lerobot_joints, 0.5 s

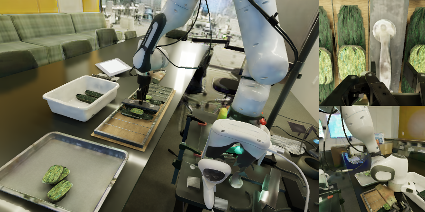R joints 1 30 -11 -130 16 159 -30, 508 -108 82, -1 0 -100, -11 99 0, 48. Camera 123 716 586, 28 -82 -50, -92 -38 12
{"j1.pos": 0.8, "j2.pos": 30.1, "j3.pos": -10.8, "j4.pos": -130.2, "j5.pos": 15.6, "j6.pos": 158.8, "j7.pos": -29.7, "grip.pos": 54}

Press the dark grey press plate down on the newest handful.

{"j1.pos": 0.0, "j2.pos": 32.5, "j3.pos": -10.3, "j4.pos": -128.0, "j5.pos": 15.3, "j6.pos": 159.3, "j7.pos": -30.0, "grip.pos": 54}
